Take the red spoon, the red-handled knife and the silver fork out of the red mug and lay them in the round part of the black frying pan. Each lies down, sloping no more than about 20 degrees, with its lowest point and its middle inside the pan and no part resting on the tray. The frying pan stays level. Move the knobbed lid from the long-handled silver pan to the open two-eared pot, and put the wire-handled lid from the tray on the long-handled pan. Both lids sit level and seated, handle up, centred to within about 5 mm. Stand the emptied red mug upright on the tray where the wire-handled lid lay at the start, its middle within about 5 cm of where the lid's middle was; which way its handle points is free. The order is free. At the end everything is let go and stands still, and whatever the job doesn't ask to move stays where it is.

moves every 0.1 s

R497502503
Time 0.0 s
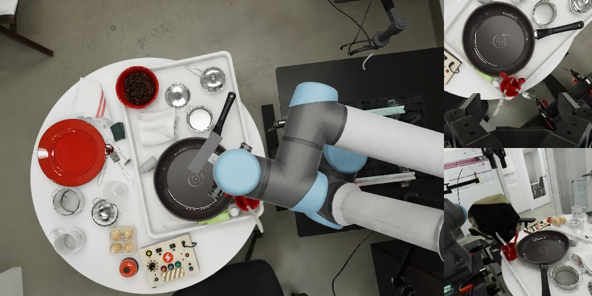C587 R506720247499600499556501583085

R487510510500501500500
R474521522500503500500
R462534536500505499500
R456547549500506499500
R454559561500507499500
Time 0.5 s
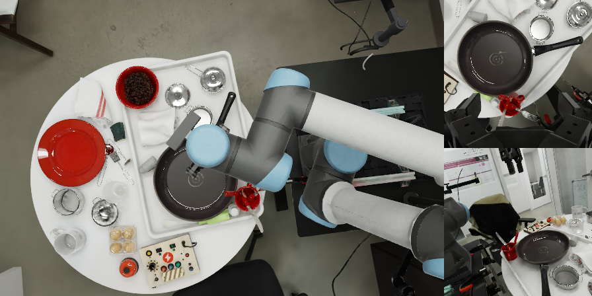C587 R491732262498600499561501579085

R458570571500508499500
R464579578500509499500
R475587582500510499500
R487592584500510499500
R500594582499510498500
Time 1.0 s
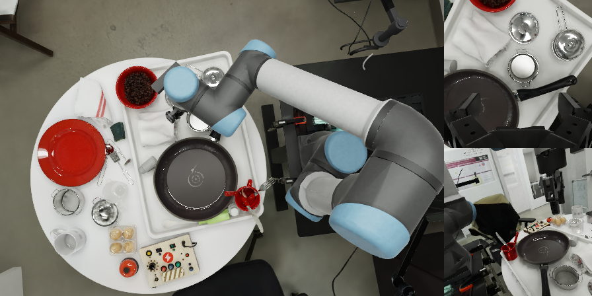C587 R477769298498600500572501569085

R512594576499510498500
R523591568499510499500
R531584557500509499500
R534575546499508499500
R534565535499507499500
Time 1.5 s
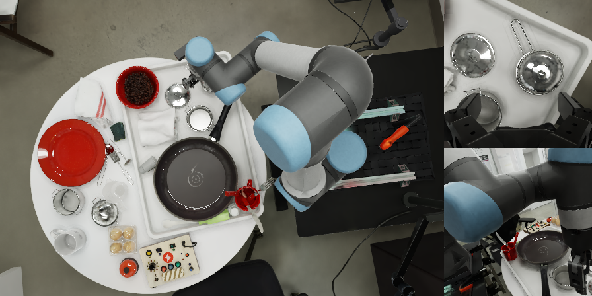C587 R488806327499600500581500558085

R532553525499506499500
R526540516499504499500
R518525508
R509512501
R504504497
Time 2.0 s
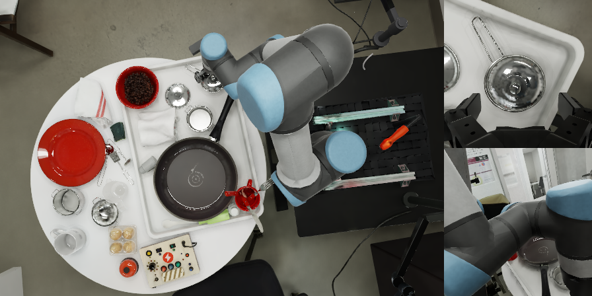C587 R496819334500600500584500554085

R502502497
R503502497
R503502497
R502501498
hold
hold
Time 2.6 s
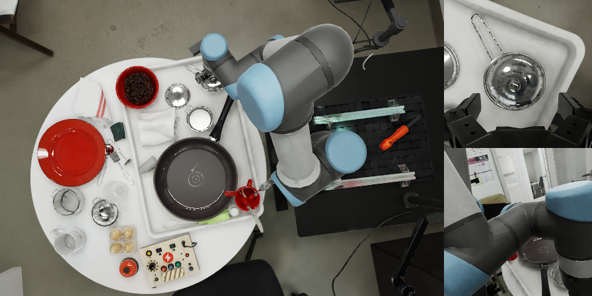C587 R496820333500600499584500554085

R499505499500501500460
R498509498500501500460
R497513498500500500460
R496512499500499500467
R497512500501500500482
